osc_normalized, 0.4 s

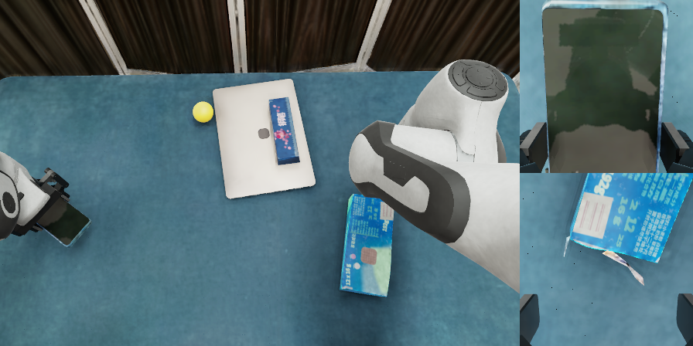R 470 -264 150, 3 1 -100, -21 98 0, 85. L 349 428 79, 0 0 -100, -87 49 0, 69. Camera 160 -38 866, 37 4 -93, 9 -100 -1

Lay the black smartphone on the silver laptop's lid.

[0.000, 0.000, 0.000, 0.000, 0.000, 0.000, -1.00, 0.193, -0.295, 0.002, 0.003, -0.005, -0.164, 0.33]
